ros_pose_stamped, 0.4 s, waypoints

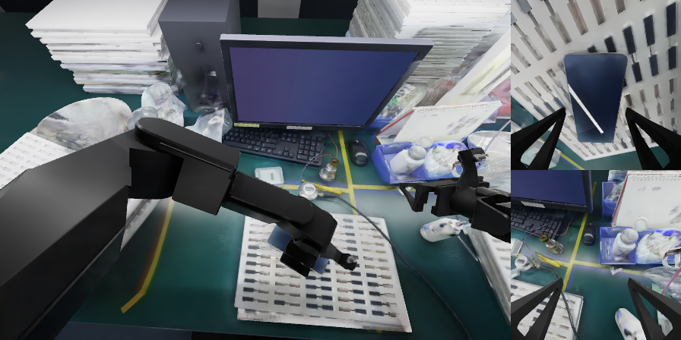R 431 -382 156, 71 8 -70, 11 -99 0, 99. L 311 -92 41, 0 0 -100, -86 51 0, 89. Base. Camera 219 24 606, 50 0 -87, -1 -100 -1
right_pose: {position: {x: 0.4314, y: -0.3824, z: 0.1557}, orientation: {x: -0.921, y: -0.050, z: -0.386, w: 0.023}}
right_gripper: {position: 0.0991}
left_pose: {position: {x: 0.3112, y: -0.0921, z: 0.0413}, orientation: {x: 0.493, y: -0.870, z: 0.002, w: 0.001}}
left_gripper: {position: 0.0890}
base: {forward: 0.0000, left: 0.0000, turn_left: 0.000}

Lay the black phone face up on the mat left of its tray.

right_pose: {position: {x: 0.4315, y: -0.3821, z: 0.1558}, orientation: {x: -0.921, y: -0.050, z: -0.386, w: 0.023}}
right_gripper: {position: 0.1000}
left_pose: {position: {x: 0.3126, y: -0.0924, z: 0.0381}, orientation: {x: 0.494, y: -0.870, z: 0.002, w: -0.001}}
left_gripper: {position: 0.0902}
